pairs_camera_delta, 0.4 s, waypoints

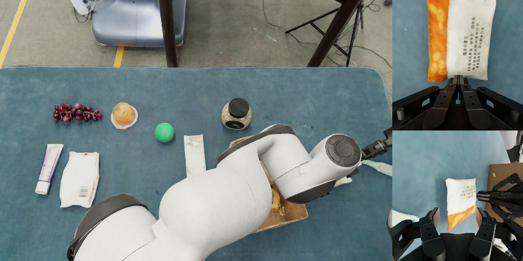R 473 90 864, -73 51 46, -58 -10 -81, 56. L 338 148 866, 15 33 93, 37 85 -37, 1. Camera 888, 0 -40 -92

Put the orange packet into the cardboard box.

R: position x=-17 y=+9 z=+4 rotation rx=+0.3 ry=-0.1 rz=-0.4 grip=-1 | L: position x=+2 y=+3 z=+6 rotation rx=+0.1 ry=+0.1 rz=+0.1 grip=-1
